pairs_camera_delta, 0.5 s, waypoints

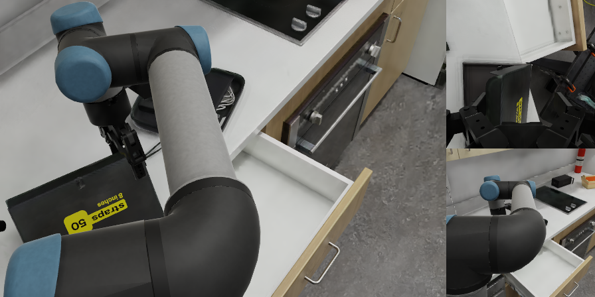R -171 31 1018, 20 82 54, 54 36 -76, 85. Camera 952, 0 -64 -77

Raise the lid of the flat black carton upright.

position x=+25 y=+10 z=-35 rotation rx=+5.9 ry=-3.6 rz=+2.8
